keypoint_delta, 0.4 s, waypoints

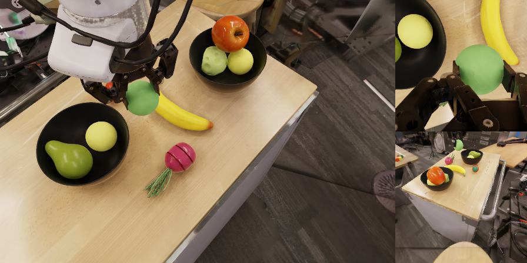R -95 409 277, 0 100 5, 88 -2 47, 50. Camera 553, 0 89 46, 100 0 0

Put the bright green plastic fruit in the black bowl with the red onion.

R415544438564501506472500489
